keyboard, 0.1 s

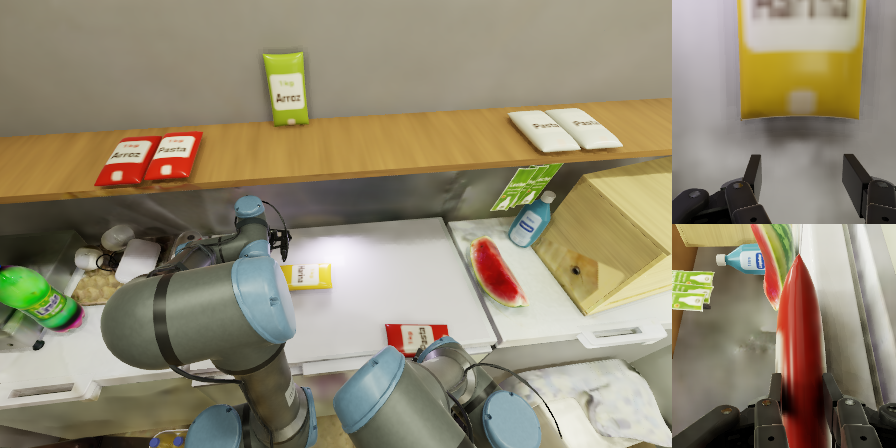R 246 945 314, 55 0 83, 0 100 0, 28. L -237 888 579, 0 100 1, 6 1 -100, 57. Camera 973, 0 75 66, 100 0 0

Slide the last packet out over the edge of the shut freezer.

R> x28
